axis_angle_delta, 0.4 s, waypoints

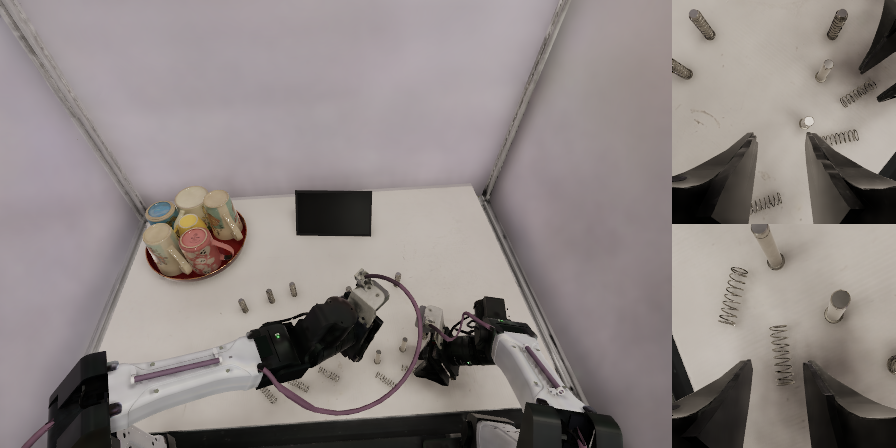R 175 -225 52, 24 77 -59, 90 -40 -16, 39. L 213 -100 164, 54 -63 -56, -76 -65 0, 36. Camera -105 -46 859, 66 -1 -75, -5 -100 -3

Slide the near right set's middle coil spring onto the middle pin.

right position: 0.2 1.4 0.3; rotation: 0.25 -0.84 0.48 12.0; gripper: 3.8
left gripper: 3.7
